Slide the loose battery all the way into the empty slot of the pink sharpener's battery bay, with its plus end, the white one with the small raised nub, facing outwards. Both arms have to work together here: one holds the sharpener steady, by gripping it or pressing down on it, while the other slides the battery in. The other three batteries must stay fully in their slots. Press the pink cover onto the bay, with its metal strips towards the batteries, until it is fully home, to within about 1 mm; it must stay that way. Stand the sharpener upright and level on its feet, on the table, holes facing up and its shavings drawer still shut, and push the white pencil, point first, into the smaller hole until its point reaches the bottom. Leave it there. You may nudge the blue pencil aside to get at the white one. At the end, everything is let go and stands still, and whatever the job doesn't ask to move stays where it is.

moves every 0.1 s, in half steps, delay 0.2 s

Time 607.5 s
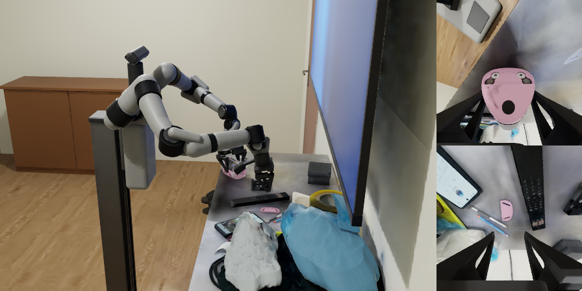C520 R547685645523597498510500599056e463626609 L517700724517597480579499561076e465622792

hold
R503524497
R504550493
R501568493
R494570497
R500554500499498501500
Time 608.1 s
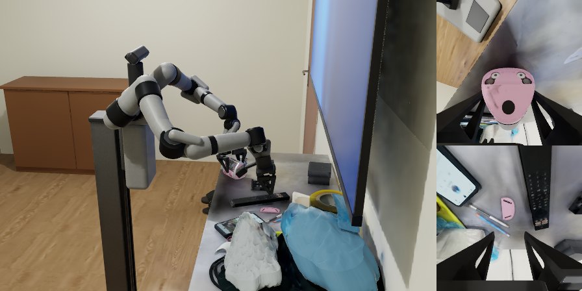C520 R549689644525597497510500599056e463628609 L518701724517596480579499561076e465622792

R501536501
R500530503
R500526500
R499524499e498526510
R497522500e497524508
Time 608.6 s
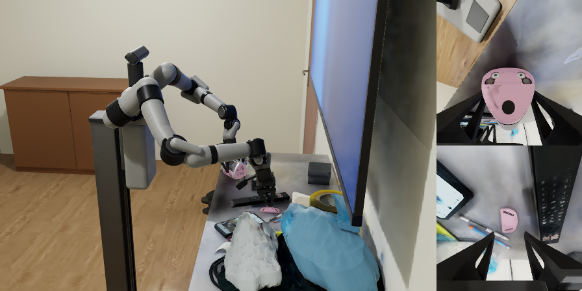C520 R549700644525597497509501600056e463635612 L518701724517596480579499561076e465622792

R497518503
R497516503
R499516501
R497520500
R497518500
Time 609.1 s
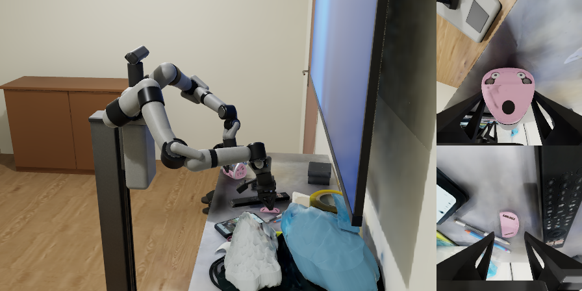C520 R550703643525597497509501600056e463639614 L518701724517596480579499561076e465622792

R497512500
R499506501
R499504501
R497504500
R497504500
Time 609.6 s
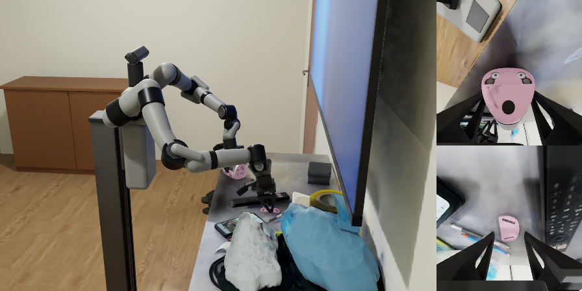C520 R550706643525597497509501600056e464640614 L518701724517596480579498561076e465622792

R499504499
R499504499
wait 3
R500504500
R500510500
R500510500
R500506500
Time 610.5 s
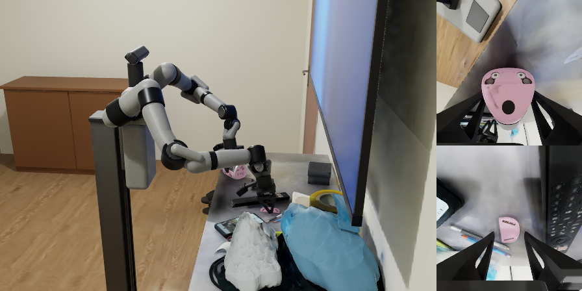C520 R550706643524597497509501600056e464640614 L518701724517596480579498561076e465622792

R499502501
R497504500
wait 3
R499502501500500500494 L501500499500500500514
R499502499500500500494 L500500500500500500514
R499502499500502500488 L500500500500500500513
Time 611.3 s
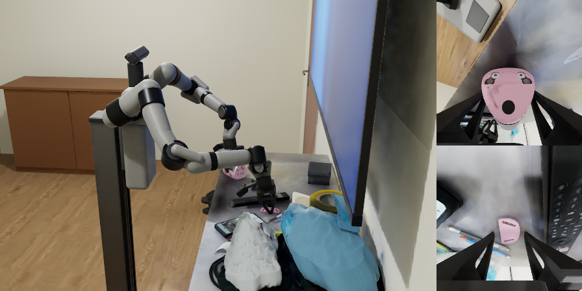C520 R550707643525597497509501600055e464641615 L518701724517596480579498561076e465622792

R499502499500500500488 L499498496
R500502497500500500488 L499498496
R500500494499502501488 L499498496
R500500494500502500488 L499498496
R500500497500500500488
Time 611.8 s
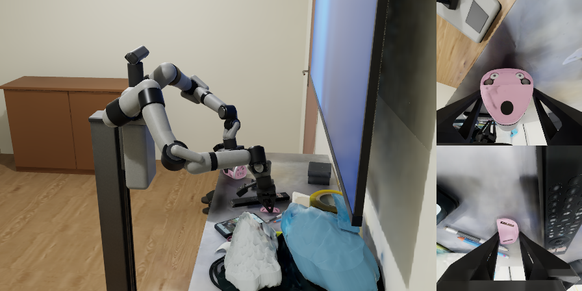C520 R550707644525597498509500600035e464641615 L518701724517597481579498562088e465622792

R500500497499500501494
R500500497499500501494
R499500499500500500494 L496476504
R500500500500500500504 L490450510
R499470501 L489418517497498500500
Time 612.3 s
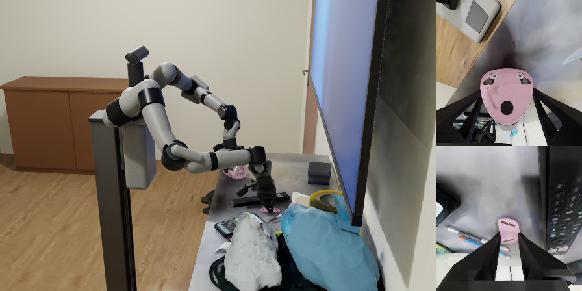C520 R550707644525597497509500600032e464640615 L518701724517597480579498562088e465621792

R497440506 L493398524497496500500
R477422528507512516500 L497416525487486510500
R467408558515522527500 L503440520477476520500
R458418572520526534500 L508462514471472525500
R453434566519528537500 L511472514471472525500
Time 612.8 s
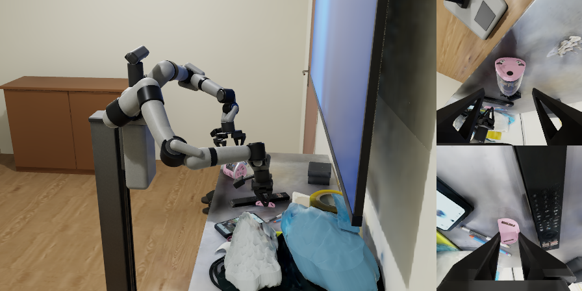C520 R544699647514599500516498599032e463635612 L515682727513596474575508566088e460609796

R456446563519530540500 L513472510471472525500
R461448566521528538500 L511474509471472525500
R471448568519528537500e517456514 L514472509471472525500
R478452572521526538500e522456520 L514472509470472524500
R489450572522528537500 L513472510471472525500e493508507
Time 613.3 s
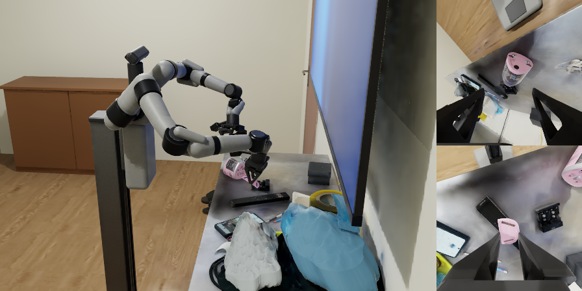C520 R531686665480596520543490590032e466626613 L516676729500588452551542575088e458606797

R495450572522528537500 L513472510471472525500e491510508
R491460571519526540500 L507480510471472528500
R494464571521526541500e521488527 L504486513471472528500
R498464572522526540500e521488527 L507480513473472527500
R504460569521528538500 L508476511471472528500
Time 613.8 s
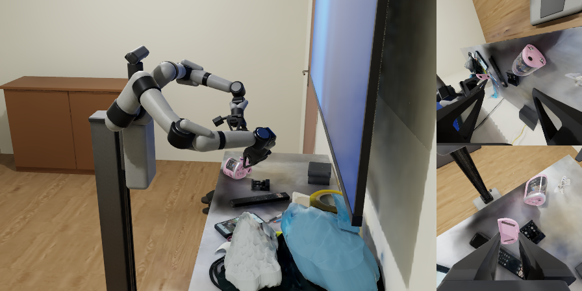C520 R527676681456578545568496573032e470622617 L520668730498571430521569569088e457606798

R508456574524530536500 L508476511470472527500
R509462572524530538500 L508476511471472525500e489508508
R509466569525530540500 L511476511471472525500e487508510
R508468571525530540500 L507484513473474527500
R509466569524530538500e507514516 L507482513471474528500
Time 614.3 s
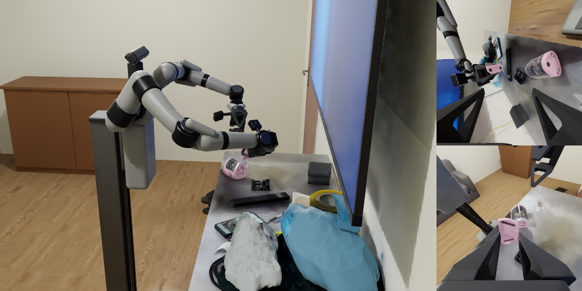C520 R527669697447549570583513554032e473623622 L522661732503549413488587548088e455606799

R509464569524528538500e504516513 L511480514473472527500
R505466571522528540500 L513480510473472527500
R506468569524528541500 L514480509473472527500
R502472557520522531500 L517490486483478520500
R502474545514516523500 L519500465490486513500
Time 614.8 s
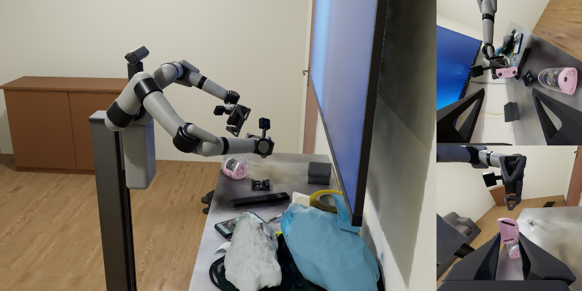C520 R530662713459514590587536534032e474629624 L524655733515526405459589518088e452606800

R504480524508508511500 L510500453494496506500
R503486511 L509498458
R503488506 L504498476e503516503
R503488506 L500496489e499512504
R503488506
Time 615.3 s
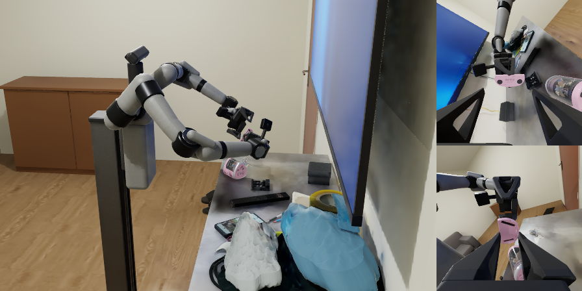C520 R530660719466501594584546529032e473633625 L528655727521522405451586509088e453607800

R503488506 L500506503
R501490507
R500494506
R500496503
hold
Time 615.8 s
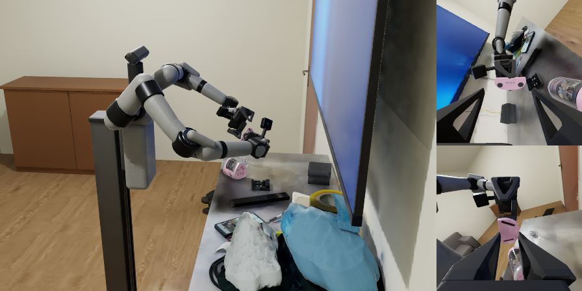C520 R530659720466501594584546529032e473633625 L528655726521521405451587509088e453609800

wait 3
L500504489499498501500
L500508480500496503500
L499506479
L500504483500498503500
L503502483
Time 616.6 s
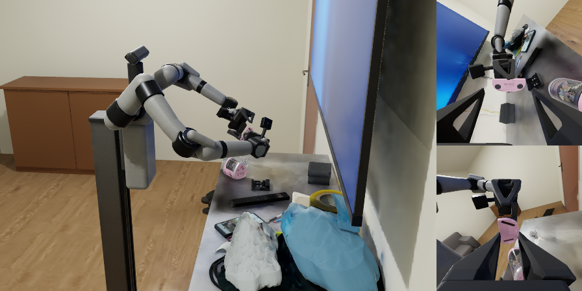C520 R530658720466501594584546530032e473633625 L528656724523522405450586508088e453609800

L502502482
L502500484
L500500486
L500502486
L502502490
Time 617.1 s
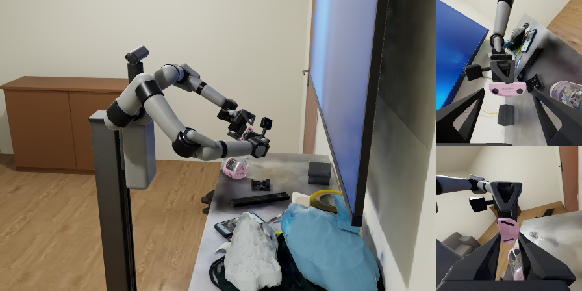C520 R530658720466501594584546530032e473633625 L529657721524523406448585507088e453610800

L500500494
hold
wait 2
L500500500500500500494
L499500499500500500494
L499502499500500500488
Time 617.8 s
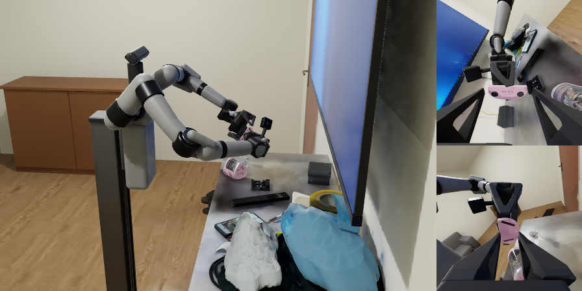C520 R530658720466501594584546530032e473633625 L529657719524522405448585507087e454611800

L500500500500500500488
L500498500500500500488
L500500500500502500488
L497502500500502500488
L499500499500500500488
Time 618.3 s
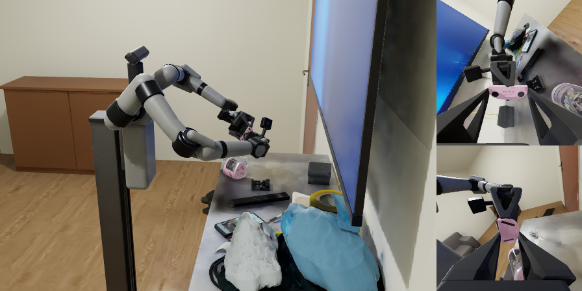C520 R530659720466501594584546530032e473633625 L529657719524522405448585507070e454611800

L500498500500500500494
L500500500500500500494
L499502501500500500494
L500500500500500500504
hold
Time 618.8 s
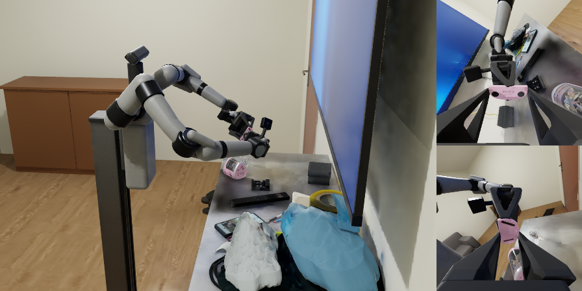C520 R530659720466501594584546530032e473633625 L529657719524522405448585507070e454611800

hold
R500500500500500500540
R500500500500500500540
R500500500500500500540
R500500500500500500527
R500500500500500500515
R500500500500500500505
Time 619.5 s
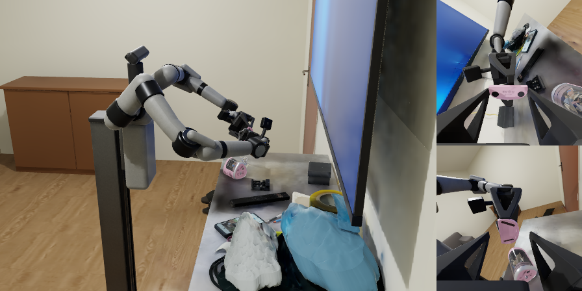C520 R530659720466501594584546530080e473633625 L529657719524522405448585507070e454611800

hold
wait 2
R509500475
R517500449
R518518438492490486500
R516540439483484472500
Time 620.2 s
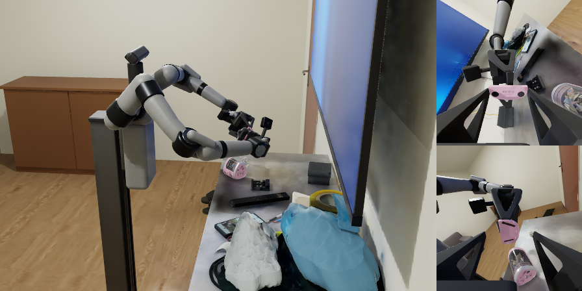C520 R530658718466500594584546530089e473633625 L529657719524522405448585507070e454611800

R506544466479478464500 L504494504504496507500
R494540491479474462500 L507488510510494516500
R492542500479472462500 L510474513515490524500
R493548496478472463500 L515466519518488530500
R490554493478472463500 L513464518518488530500
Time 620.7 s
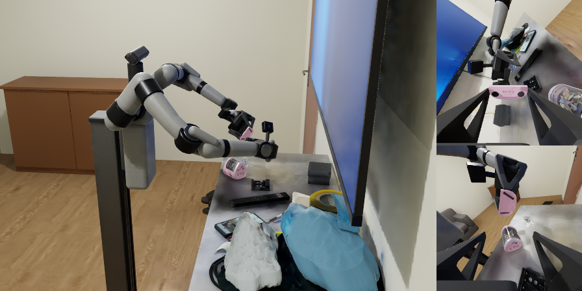C520 R533667708456523587589527537089e475630627 L530657720524528407441580509070e453608800

R489552494478472463500 L514466520518488530500
R492550494478472463500 L510468518520488531500
R493550493478472463500 L511468517520488531500
R494542491480478472500 L507472513514490526500
R497532494485484479500 L506478509510492518500
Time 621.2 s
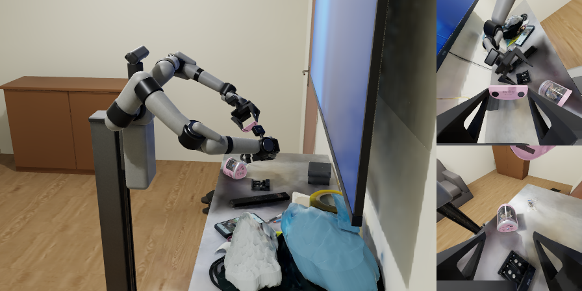C520 R532679707452554569584506554089e478628632 L533649724523550416420558513070e448596800

R500518494492492489500 L503486506506496509500
R500508497496498496500 L500492503
R499506496
R499506496
R499506496
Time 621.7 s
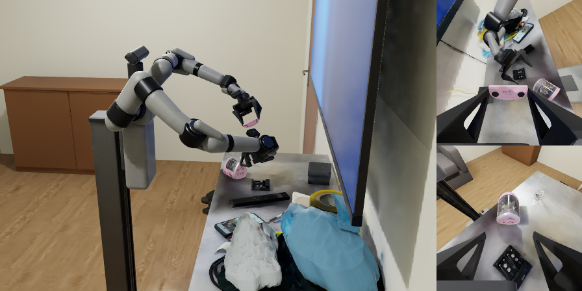C520 R532684707453564561579500561089e479627633 L534646726520557420413548512070e447593799

R499506496
R497504497
hold
hold
hold
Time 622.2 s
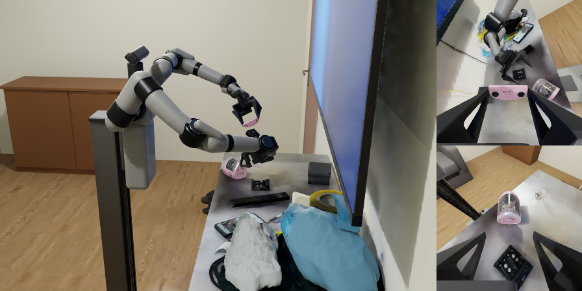C520 R531685706453565560579500561089e479627633 L534646726520557420413548512070e447592799

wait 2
R490516513
R481532524
R470546538
R466550542
R466544542
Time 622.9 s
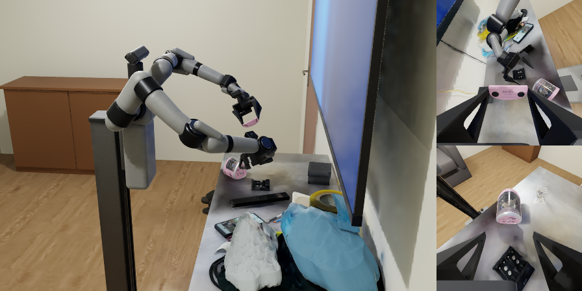C520 R530688708455567559579500561089e478628633 L534646726520557420413548512070e447592799

R474532537
R480524528
R481520527
R486512520
R489512517
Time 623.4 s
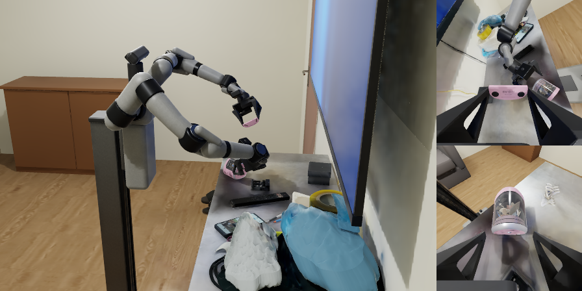C520 R524697715454566559579500561089e478632635 L534646726520557420413548512070e447592799

R490512515
R487514515
R489510511
R491510511
R491510514
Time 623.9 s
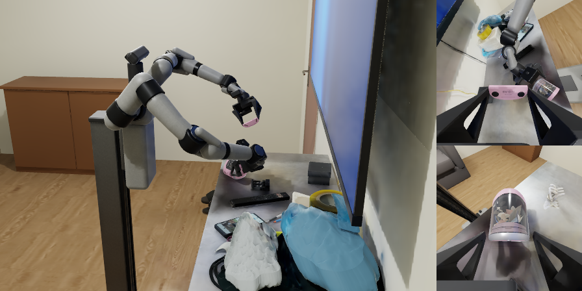C520 R522700718454566559579500561089e478634637 L534646726520557420413548512070e447592799

R487512515
R489510511
R493506507
R496502507
R496502507
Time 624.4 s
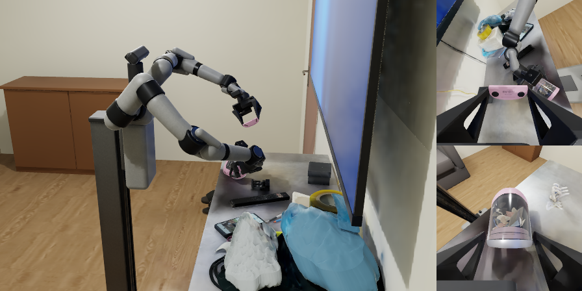C520 R521702719454566559579500561089e478635637 L534646726520557420413548512070e447592799

R497502506
hold
hold
hold
hold
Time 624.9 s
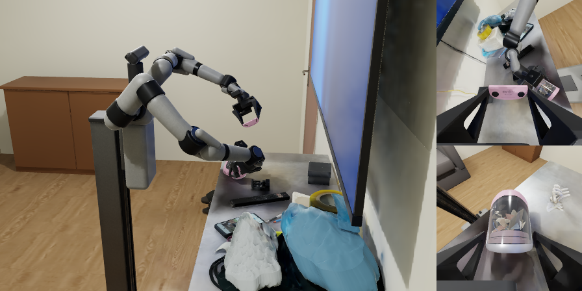C520 R521702720454566560579500561089e478635637 L534646726520557420413548512070e447592799

R501500499500500500460
R500500500500500500460
R500498500500500500460
R500498500500500500460
R501500499500500500460
R501472499508502506490 L500496494503498506500
